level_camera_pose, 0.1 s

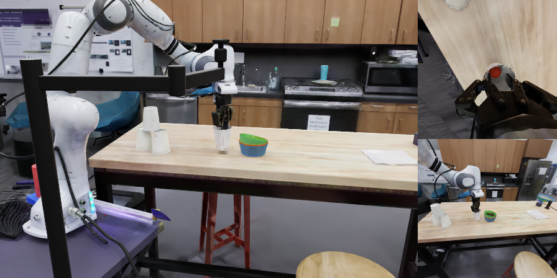R 57 388 1370, 0 100 2, 52 -2 86, 46. Camera 481, 0 29 96, 100 0 0
R514597592500600502552498586046

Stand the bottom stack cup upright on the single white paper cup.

R513593591500600500552500585047
